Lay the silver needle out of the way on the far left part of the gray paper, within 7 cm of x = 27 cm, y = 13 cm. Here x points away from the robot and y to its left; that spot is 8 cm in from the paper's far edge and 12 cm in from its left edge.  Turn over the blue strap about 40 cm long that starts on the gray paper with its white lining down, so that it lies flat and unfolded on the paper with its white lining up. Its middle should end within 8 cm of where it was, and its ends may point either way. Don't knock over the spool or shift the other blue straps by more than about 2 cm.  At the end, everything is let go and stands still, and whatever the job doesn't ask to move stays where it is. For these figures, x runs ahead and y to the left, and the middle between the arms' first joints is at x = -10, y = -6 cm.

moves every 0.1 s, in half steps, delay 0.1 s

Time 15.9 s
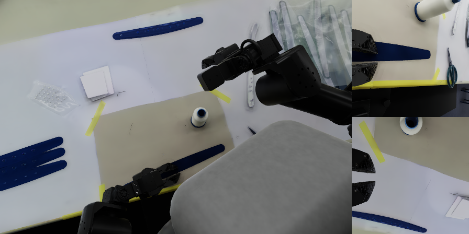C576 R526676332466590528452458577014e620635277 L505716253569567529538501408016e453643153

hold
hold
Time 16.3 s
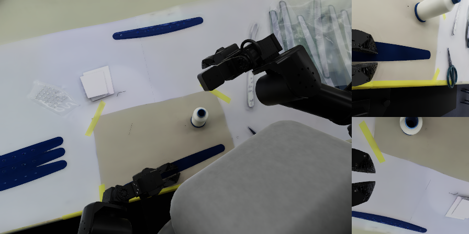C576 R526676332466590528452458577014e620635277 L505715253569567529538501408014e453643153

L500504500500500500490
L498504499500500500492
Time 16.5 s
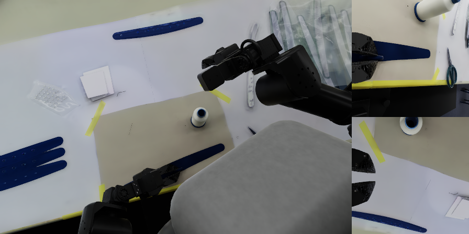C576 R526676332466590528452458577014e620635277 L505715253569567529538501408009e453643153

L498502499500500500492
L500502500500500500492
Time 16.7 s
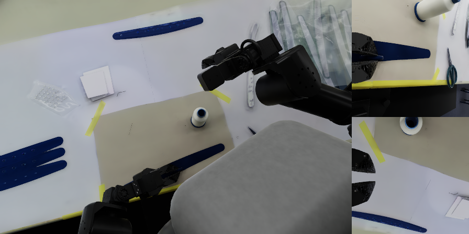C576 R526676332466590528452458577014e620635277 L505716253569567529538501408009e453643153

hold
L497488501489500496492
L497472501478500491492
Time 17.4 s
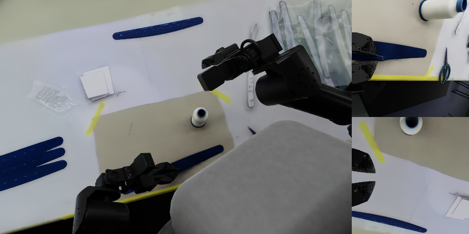C576 R526676332466590528452458577014e620635277 L504709253575565513537474411009e452649162

L494490532469502486492
L494494532469502486492
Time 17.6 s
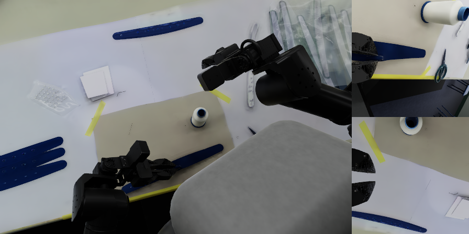C576 R526676332466590528452458577014e620635277 L503708255578562505536461415009e451652170

L492496533469500486492
L492496531469500486492
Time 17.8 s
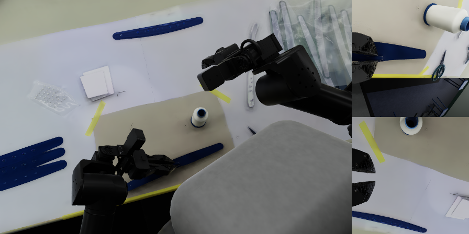C576 R526676332466590528452458577014e620635277 L502708258581558497533449421009e449655179

L492500531467500485492e457500589
L492502531467500485492e454492590
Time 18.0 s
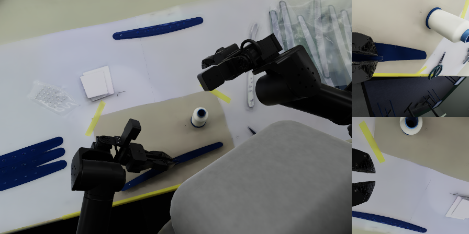C576 R526676332466590528452458577014e620635277 L502707260585552491530438428009e447656187

L482508530483502495492
L488504530
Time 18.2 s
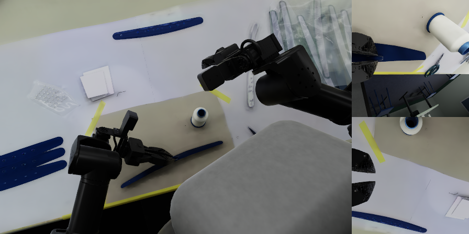C576 R526676332466590528452458577014e620635277 L500708263587547485527429435009e443655195

L489504528
L489506528e473486531
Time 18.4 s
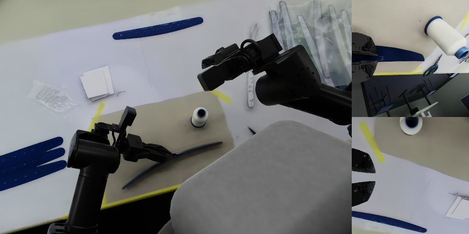C576 R526676332466590528452458577014e620635277 L499708266587546484526428435009e442655199

L487510527e469484530
L485514522
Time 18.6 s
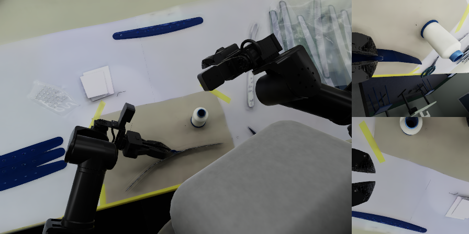C576 R526676332466590528452458577014e620635277 L499708269588545485526428435009e440654201

L487518521
L488520519
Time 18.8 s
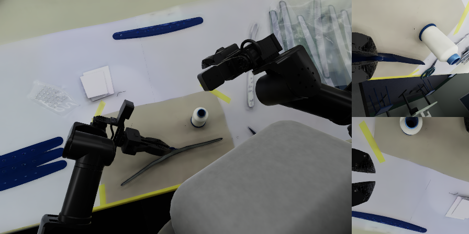C576 R526676332466590528452458577014e620635277 L498708271588546485526429435009e438653204

L493520508e486490517
L498516499e482490509
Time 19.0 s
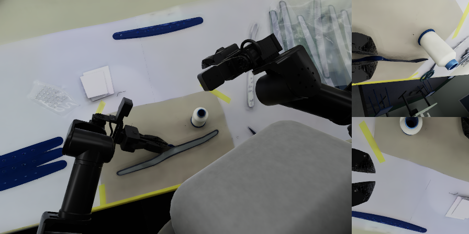C576 R526676332466590528452458577014e620635277 L497710273587546485527429435009e438652206

L499504497500502500520
L499498502500502500520
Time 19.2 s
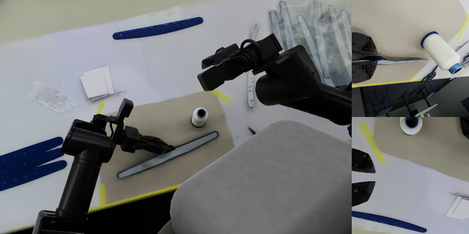C576 R526676332466590528452458577014e620635277 L496712273587547485527429436010e437652207

L502498501500500500517
L502498501501500498507
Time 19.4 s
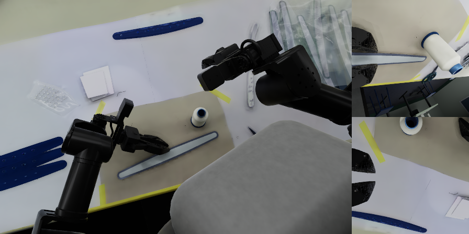C576 R526676332466590528452458577014e620635277 L496712273587547484527428436024e436651207

hold
hold
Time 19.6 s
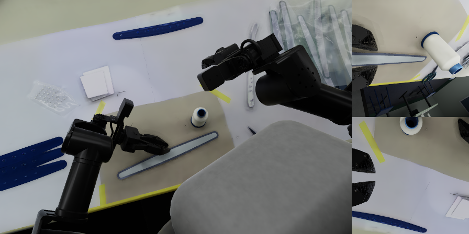C576 R526676332466590528452458577014e620635277 L496712273587547485527428436027e436651207

hold
hold
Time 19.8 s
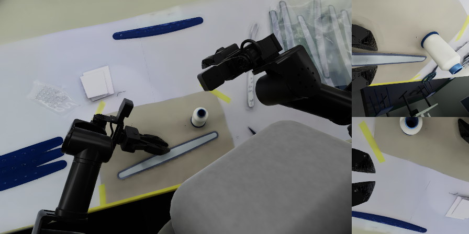C576 R526676332466590528452458577014e620635277 L496712273587547485527428436028e436651207

L493482502
L486468504
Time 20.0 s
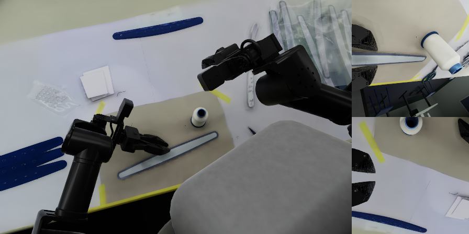C576 R526676332466590528452458577014e620635277 L496711273587546484526428436028e436651207

L472440508
L466416508
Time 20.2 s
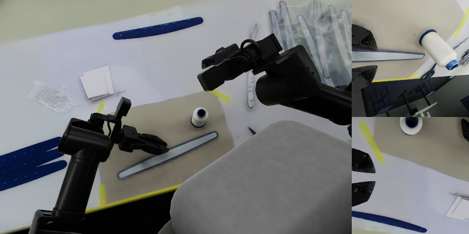C576 R526676332466590528452458577014e620635277 L495707273587546484526428436028e434650207

L465404512e446462504
L467404511e445456508
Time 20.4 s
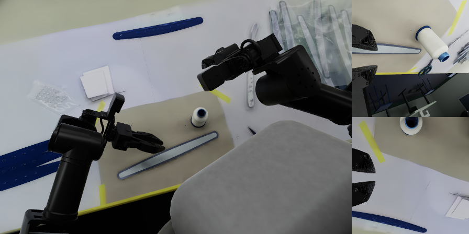C576 R526676332466590528452458577014e620635277 L492698274588545484526427436028e430647207

L468420507
L477432505
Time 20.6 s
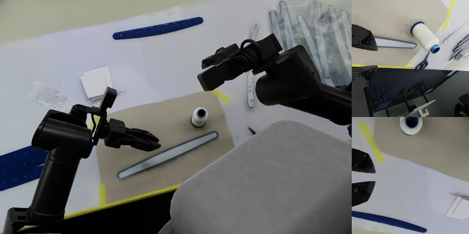C576 R526676332466590528452458577014e620635277 L488689274588546484526428436028e425644208

L489462503
L494488505e488488505
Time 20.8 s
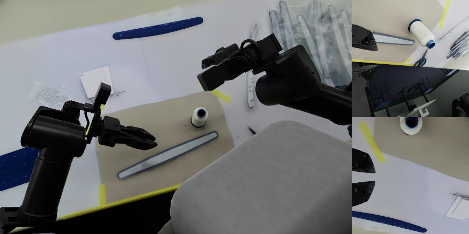C576 R526676332466590528452458577014e620635277 L487683275587546484526428436028e423641208

Le493492502
hold
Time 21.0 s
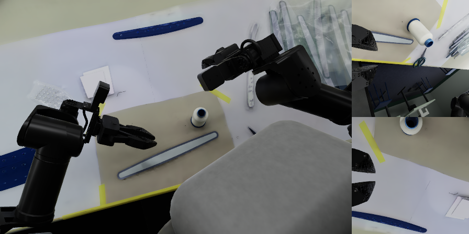C576 R526676332466590528452458577014e620635277 L487682275588546484526428435028e422641208

hold
hold
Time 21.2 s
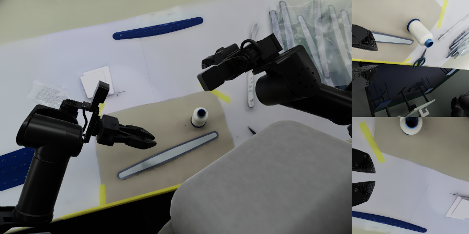C576 R526676332466590528452458577014e620635277 L486682275587546485526428435028e422640208

hold
hold
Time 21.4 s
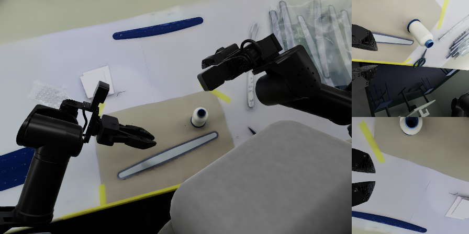C576 R526676332466590528452458577014e620635277 L486682275587546485526428435028e422640208

hold
hold
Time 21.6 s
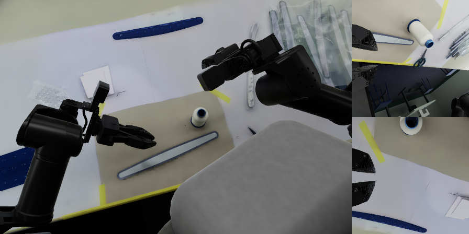C576 R526676332466590528452458577014e620635277 L486682275587546485526428435028e422640208

hold
hold
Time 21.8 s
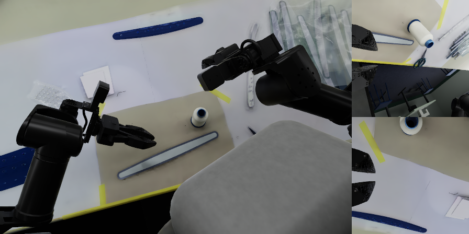C576 R526676332466590528452458577014e620635277 L486682275587546485526428435028e422640208

hold
hold
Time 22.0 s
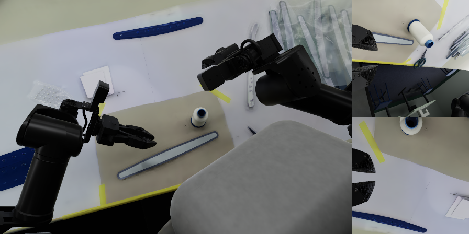C576 R526676332466590528452458577014e620635277 L486682275587546485526428435028e422640208

hold
hold
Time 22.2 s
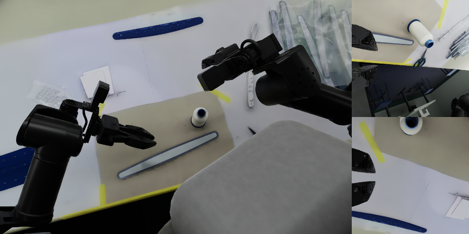C576 R526676332466590528452458577014e620635277 L486682275587546485526428435028e422640208

hold
hold
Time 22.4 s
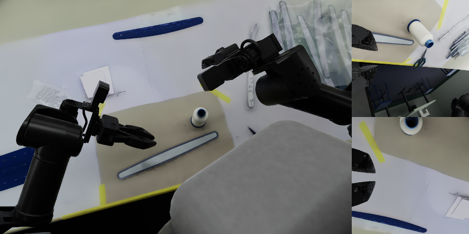C576 R526676332466590528452458577014e620635277 L486682275587546485526428435028e422640208

done
